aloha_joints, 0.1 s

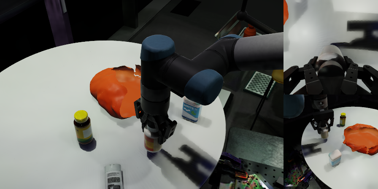R joints -191 -94 124 -119 -90 92, 426 51 83, 0 0 -100, -97 23 0, 53. Camera 156 560 736, 39 -64 -66, -85 -52 0
[-3.339, -1.649, 2.160, -2.081, -1.573, 1.605, 0.62]

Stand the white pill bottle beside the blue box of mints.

[-3.607, -1.715, 2.266, -2.121, -1.573, 1.288, 0.15]
